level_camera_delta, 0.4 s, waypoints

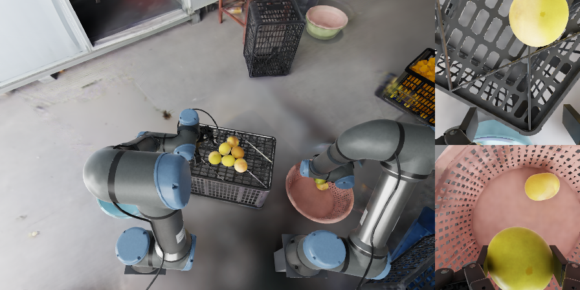R 574 1206 504, 0 100 -1, 83 0 -55, 64. L -105 1039 556, 0 100 0, 36 0 -93, 87. Camera 1409, 1 86 51, 100 -1 0

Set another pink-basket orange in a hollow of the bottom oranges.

R389379531501486500460 L351542485501483500484
